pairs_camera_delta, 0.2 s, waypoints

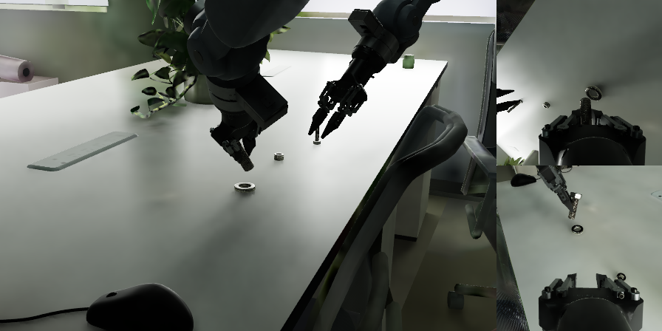R 138 -66 1139, -56 80 -20, -61 -24 76, 33. L -9 -16 989, 5 48 88, -77 58 -27, 19. Camera 355, 0 -95 -31

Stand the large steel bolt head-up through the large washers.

R: rotation rx=+0.0 ry=-0.1 rz=+0.1 grip=+1 | L: position x=+0 y=-3 z=+1 rotation rx=+1.2 ry=+10.1 rz=+19.1 grip=-19
